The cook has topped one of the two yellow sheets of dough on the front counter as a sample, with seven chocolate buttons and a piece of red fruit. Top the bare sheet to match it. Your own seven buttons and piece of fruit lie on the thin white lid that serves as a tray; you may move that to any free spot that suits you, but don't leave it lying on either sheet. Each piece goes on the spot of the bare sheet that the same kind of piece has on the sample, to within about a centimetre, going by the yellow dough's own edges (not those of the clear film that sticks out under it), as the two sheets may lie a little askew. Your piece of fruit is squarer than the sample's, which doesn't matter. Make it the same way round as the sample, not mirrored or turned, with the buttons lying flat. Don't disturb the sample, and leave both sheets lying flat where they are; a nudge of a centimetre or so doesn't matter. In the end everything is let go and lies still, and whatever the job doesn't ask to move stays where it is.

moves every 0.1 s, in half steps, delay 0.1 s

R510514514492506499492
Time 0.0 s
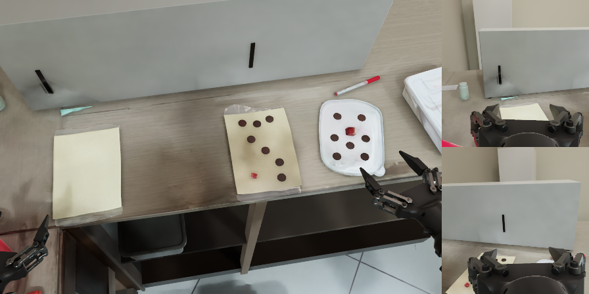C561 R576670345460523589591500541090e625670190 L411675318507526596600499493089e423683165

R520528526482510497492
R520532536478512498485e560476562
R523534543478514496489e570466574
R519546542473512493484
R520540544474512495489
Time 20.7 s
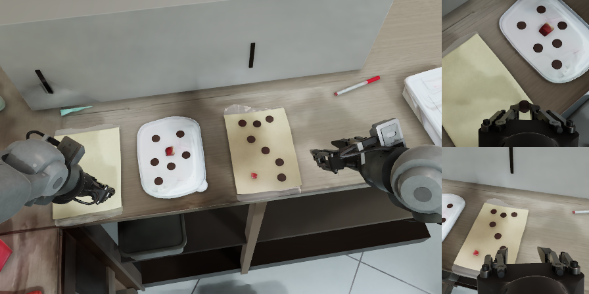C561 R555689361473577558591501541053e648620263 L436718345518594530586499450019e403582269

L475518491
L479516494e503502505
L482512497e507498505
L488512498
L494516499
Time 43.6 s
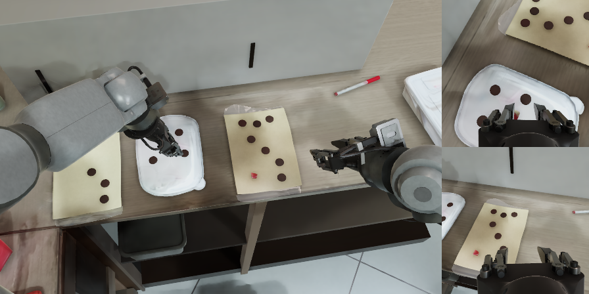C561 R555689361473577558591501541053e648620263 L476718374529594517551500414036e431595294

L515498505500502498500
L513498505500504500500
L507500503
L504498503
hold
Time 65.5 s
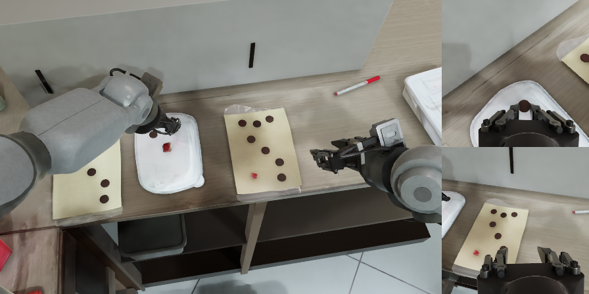C561 R555689361473577558591501541053e648620263 L473719392523588541586501449020e428602295

L504498499
L504496501
L504496501
hold
hold
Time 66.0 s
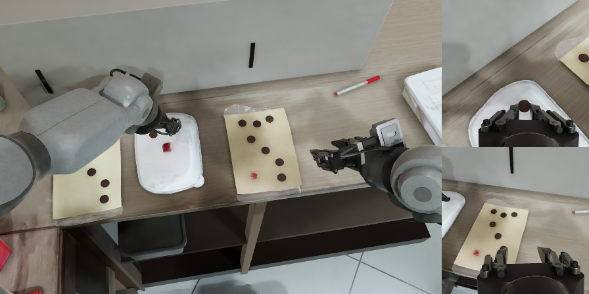C561 R555689361473577558591501541053e648620263 L473719392524588540586500449020e427602295

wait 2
L476500498
L450500493
L428500491
L427500490
L428500491
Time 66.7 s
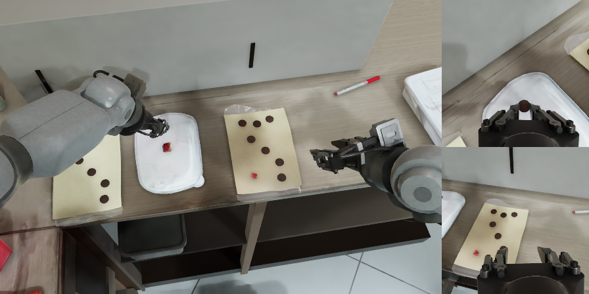C561 R555689361473577558591501541053e648620263 L462718390525588540586499449020e422601292

L427500490
L427500488
L427502488
L427502490
L425500490
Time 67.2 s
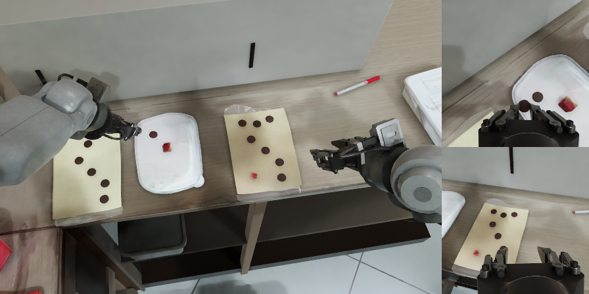C561 R555689361473577558591501541053e648620263 L445718387525588540586498449020e414600287

L422498494
L424498492
L424500492
L422500492
L422500492
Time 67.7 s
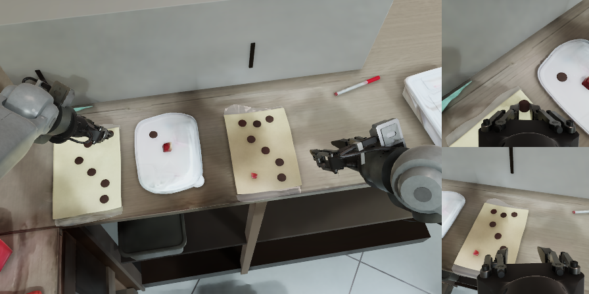C561 R555689361473577558591501541053e648620263 L427717384525588540586498449020e408601283

L422500492
L427502490
L434506492e475518483
L451508491e480518488
L464514495
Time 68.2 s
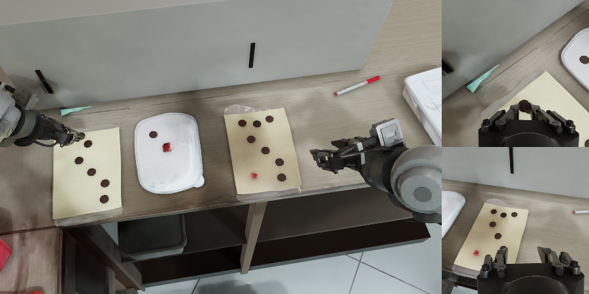C561 R555689361473577558591501541053e648620263 L411717382525588541586499450020e403603280

L472518497
L473522493
L475518493
L479516494
L487516495
